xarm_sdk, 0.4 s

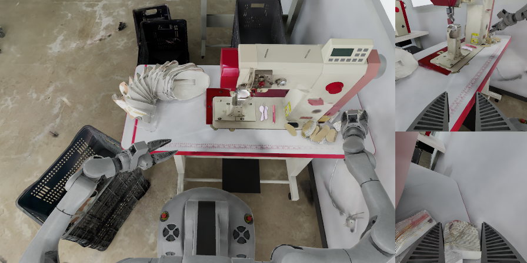R 694 -689 69, 80 -43 -42, -20 -85 48, 71. L 483 158 110, 52 -74 -43, -84 -54 -8, 49. Camera 1 11 1124, 48 3 -88, 3 -100 -2
right.set_servo_cartesian([693.7, -689.4, 69.3, 131.3, -50.0, 28.0])
right.set_gripper_position(500)
left.set_servo_cartesian([482.6, 157.8, 110.0, -169.6, -63.8, -66.6])
left.set_gripper_position(344)

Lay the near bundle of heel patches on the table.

right.set_servo_cartesian([682.4, -678.0, 75.8, 150.7, -55.3, 0.8])
right.set_gripper_position(538)
left.set_servo_cartesian([482.4, 157.7, 109.9, -169.4, -63.8, -66.7])
left.set_gripper_position(351)
